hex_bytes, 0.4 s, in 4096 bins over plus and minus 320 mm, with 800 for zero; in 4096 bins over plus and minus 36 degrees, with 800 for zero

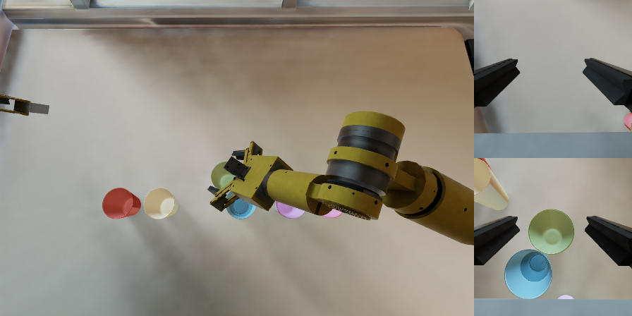R -40 599 129, -42 86 27, 55 1 83, 90. L -513 552 287, 8 94 34, 97 0 -25, 89. Camera 703, -1 96 26, 100 1 0

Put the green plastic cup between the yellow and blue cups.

7E27E28658048077F700080080080080080080000E
